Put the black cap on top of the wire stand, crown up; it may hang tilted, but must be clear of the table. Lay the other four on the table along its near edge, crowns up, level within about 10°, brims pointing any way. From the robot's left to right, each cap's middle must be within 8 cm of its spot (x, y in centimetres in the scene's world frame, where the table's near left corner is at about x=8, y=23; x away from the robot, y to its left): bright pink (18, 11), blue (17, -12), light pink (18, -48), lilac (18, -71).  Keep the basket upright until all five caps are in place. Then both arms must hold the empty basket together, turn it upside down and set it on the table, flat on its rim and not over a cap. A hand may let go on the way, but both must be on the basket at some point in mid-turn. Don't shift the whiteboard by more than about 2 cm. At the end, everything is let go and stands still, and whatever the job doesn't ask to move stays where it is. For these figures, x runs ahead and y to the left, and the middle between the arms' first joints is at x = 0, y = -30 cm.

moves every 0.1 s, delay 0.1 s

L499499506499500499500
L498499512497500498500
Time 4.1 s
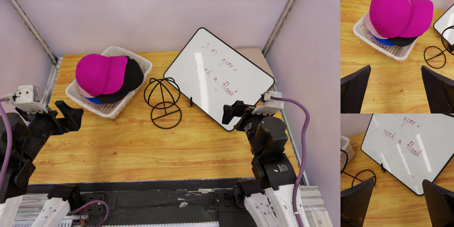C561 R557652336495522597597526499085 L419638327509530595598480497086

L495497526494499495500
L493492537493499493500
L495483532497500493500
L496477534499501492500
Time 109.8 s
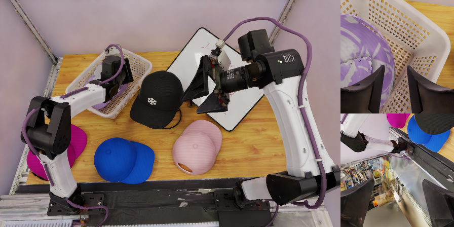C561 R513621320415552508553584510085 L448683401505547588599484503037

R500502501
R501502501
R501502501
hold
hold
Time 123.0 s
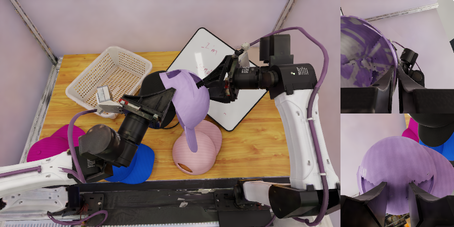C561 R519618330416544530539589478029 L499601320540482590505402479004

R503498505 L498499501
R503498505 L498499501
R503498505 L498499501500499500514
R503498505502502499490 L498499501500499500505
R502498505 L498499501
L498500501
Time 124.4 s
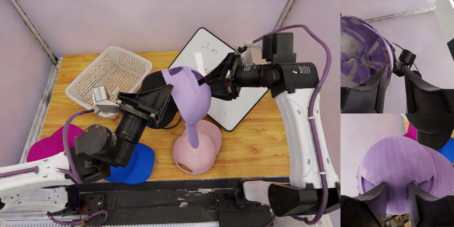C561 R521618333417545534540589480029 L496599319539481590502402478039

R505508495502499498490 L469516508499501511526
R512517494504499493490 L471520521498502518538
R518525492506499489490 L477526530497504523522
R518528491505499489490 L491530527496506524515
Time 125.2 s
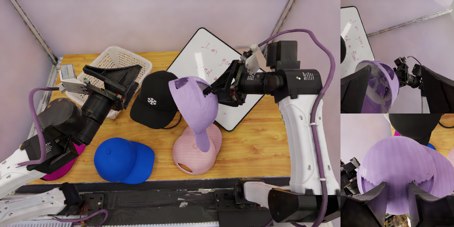C561 R528627331424553539553584489029 L476602333540492591524405482084

R530538489508497481490 L497530528494511524500
R529537489507497482490 L496529528495510523500
R530537489507496482490 L494528529495510522500
R531537489506496482490 L493528528495511522500
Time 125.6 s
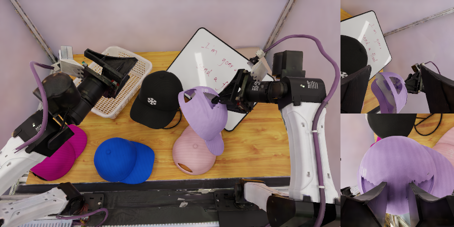C561 R536635330433560544566575497029 L471608343543505590541410486084

R531536489506496482490 L490526529496510521500
R532535489506496481490 L487526531496510521500
R532533488506495481490 L486526530497511520500
R533533488505495481490 L484525531497511520500
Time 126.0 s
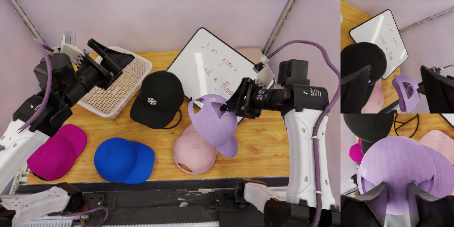C561 R546644328444567549579561505029 L464615355546520587558419488084

R524526490503495486490 L490519520498510515500
R524527489502495486490 L489519520498510515500
R525527489503495486490 L487520521499511515500
R530530487504495484490 L479521529499510516500
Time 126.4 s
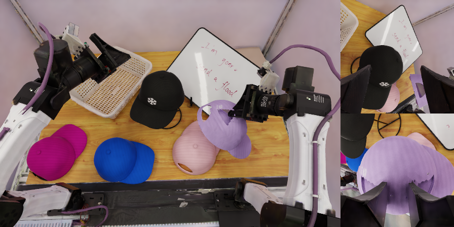C561 R553650327452572551586550511029 L458621362548529583567427487084

R525525489503496487490 L483520524499508513500
R525524491504495486490 L484523522498509513500
R526525492504495485490 L483522521499511513500
R531528490504495483490 L477520528500511515500
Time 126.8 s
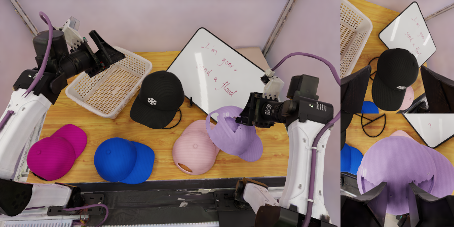C561 R560656325460575553591538515029 L452627369549537579575436484084

R526523492503496486490 L480519524500509512500
R525523492504494485490 L481523521499510512500
R526525492504494485490 L481524520499511512500
R529529489504494483490 L475524525500511514500
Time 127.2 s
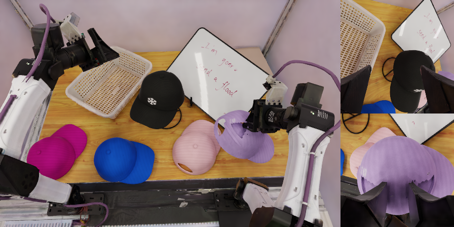C561 R568661323469577556595525519029 L444632377549544575581444480084

R525524491503495486490 L479521521500509511500
R523524492503494485490 L479525519499510511500
R523526492503494485490 L479526519499511512500
R525531490503494484490 L475526524500512513500
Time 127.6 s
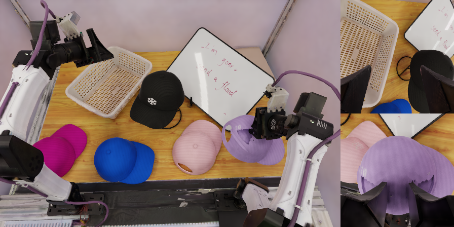C561 R574667321477578559597512522029 L437638383549550572585453475084

R520526491502495487490 L478524520500510510500
R517524494502495488490 L478529517499511510500
R515525495502495489490 L478529517500511510500
R515529494502496490490 L475528522501512512500
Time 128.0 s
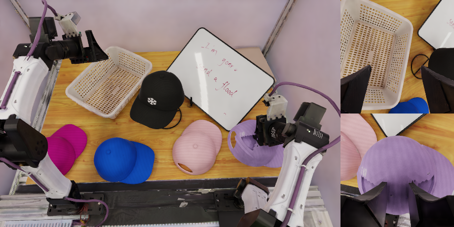C561 R579672319483578560597501525029 L430644389548554569587461470084

R513525494501497492490 L479525518500510509500
R510523496501497494490 L478528517500510510500
R507522498501497495490 L478530516500511510500
R505526498500498496490 L476530520501512510500
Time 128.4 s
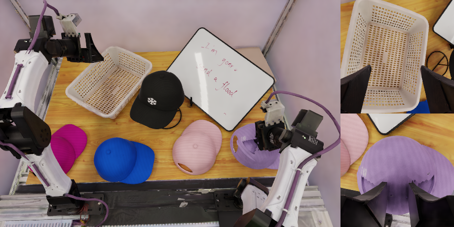C561 R582679318487578561596494527029 L422652396547559566588472462084

R504522497500498497490 L479527517501510508500
R504520498 L481527513500509507500
R504517498 L485524509500508506500
R503517498 L487518511501507505500
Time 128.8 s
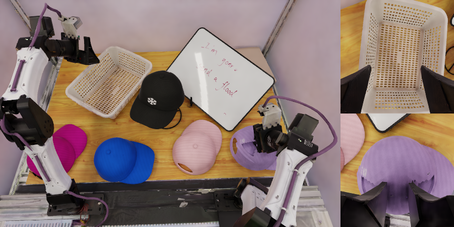C561 R582683318488578562596493528029 L416658401546562563588480457084

R502516497 L488516510501506504500
R502515497 L489517508499506503500
R502514497 L491515505499505502500
R501513496 L492514505499504502500
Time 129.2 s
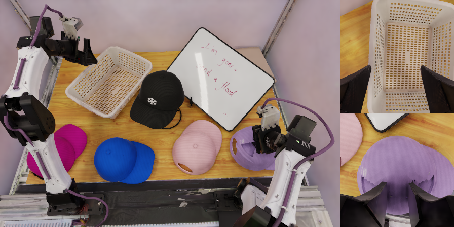C561 R582685318488578562596492528029 L412661404545563563587486452084

R501513496 L493514503498504501500
R501513496 L493514504498504501500
R501514496 L492515505498503501500
R501513496 L493515503498503500500
